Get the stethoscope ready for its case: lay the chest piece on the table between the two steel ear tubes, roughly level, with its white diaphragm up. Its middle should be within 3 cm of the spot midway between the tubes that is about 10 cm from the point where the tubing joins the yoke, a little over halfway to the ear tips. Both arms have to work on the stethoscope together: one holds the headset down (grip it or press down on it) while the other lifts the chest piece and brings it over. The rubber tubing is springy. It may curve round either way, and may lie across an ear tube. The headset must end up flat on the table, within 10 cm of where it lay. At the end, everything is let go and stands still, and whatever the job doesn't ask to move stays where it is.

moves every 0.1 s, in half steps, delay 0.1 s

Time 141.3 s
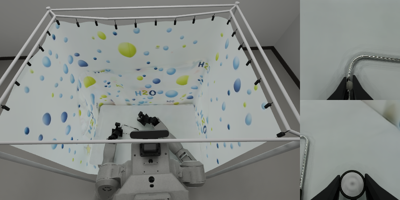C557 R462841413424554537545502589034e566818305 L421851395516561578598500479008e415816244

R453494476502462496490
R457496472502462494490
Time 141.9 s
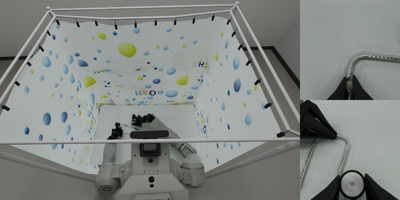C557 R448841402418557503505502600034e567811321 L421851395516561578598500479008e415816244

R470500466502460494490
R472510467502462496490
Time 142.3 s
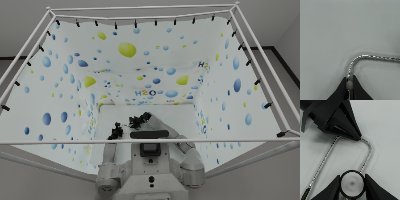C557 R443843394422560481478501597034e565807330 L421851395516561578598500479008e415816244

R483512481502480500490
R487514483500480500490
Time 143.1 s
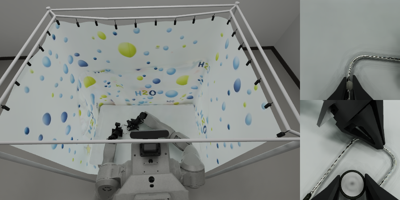C557 R440848389428560465456500590034e559804335 L421851395516561578598500479008e415816244

R496514494500492500490
R494506496
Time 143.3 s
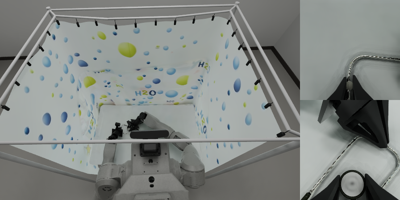C557 R440850388429560463454500589034e558804336 L421851395516561578598500479008e415816244

R494502498
R496502496
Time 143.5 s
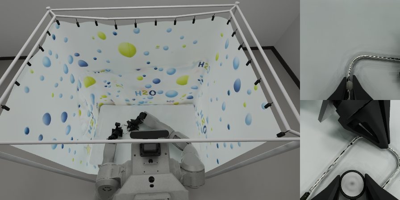C557 R439850388430560462453500588034e557804336 L421851395516561578598500479008e415816244

R496502496
R498500496
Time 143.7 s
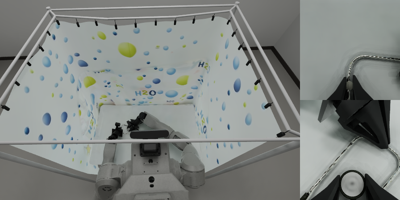C557 R439850388430560462453500588034e557804336 L421851395516561578598500479008e415816244

hold
hold
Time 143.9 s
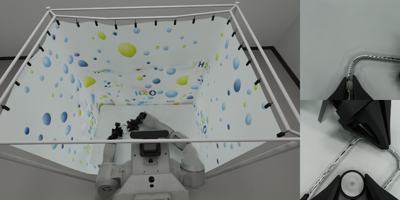C557 R439850388430560462452500588034e557804336 L421851395516561578598500479008e415816244

hold
R500500498498500500514 L500500500500500500521
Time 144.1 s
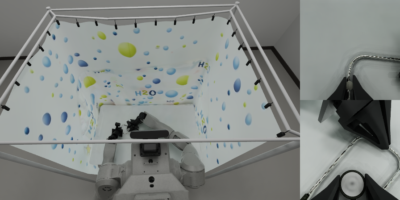C557 R439850388430560462452500588034e557804336 L421851395516561578598500479008e415816244

R500500500500500500513 L500500500500500500521
R500500500500500500512 L500500500500500500517
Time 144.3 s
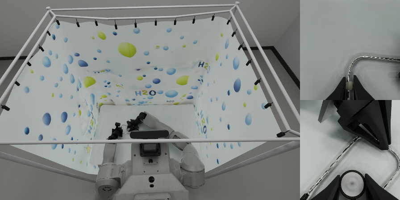C557 R439850388430560462452500588039e557804336 L421851395517561578598500479018e415816244

hold
hold
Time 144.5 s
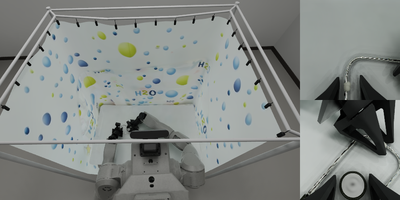C557 R439851388430560462452500588045e557804336 L422851395517561577598500479027e415816244

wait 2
R500482502 L498482498
R500464502 L498464498
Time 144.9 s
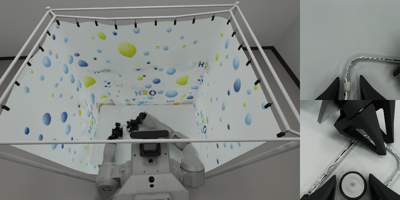C557 R439850388430560462452501588045e557804336 L422851395517561577598500479027e415816244

R500444510 L498444490
R501430520 L499430486
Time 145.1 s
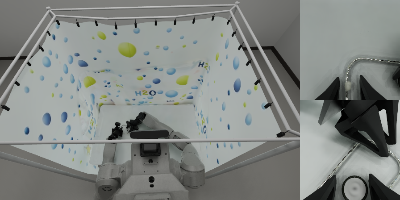C557 R438847386431560461451501587045e557803337 L421848395516561577598500479027e415816243

R504432540 L495434472
R504438548 L494444462
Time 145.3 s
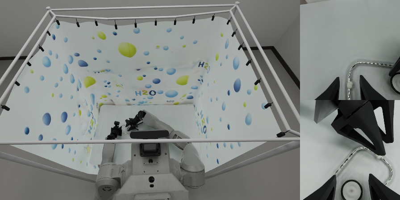C557 R437841388430560461451501587045e557802339 L421841393516561578598501480027e414815242

R500464532 L499468472
R501486516 L505492486e485492487
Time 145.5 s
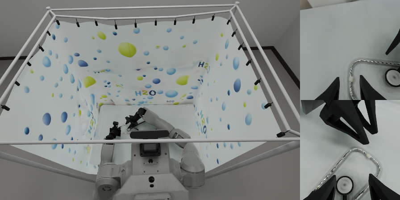C557 R438835393430560461452500587045e557800341 L419836390515561578598501480027e413814239

L504502496e488496497
R500504496
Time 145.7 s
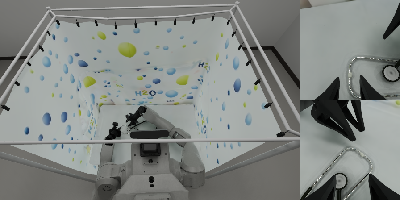C557 R439833395430560462452499588045e557799342 L420836389516561578598500480027e413814238

R500502498
hold
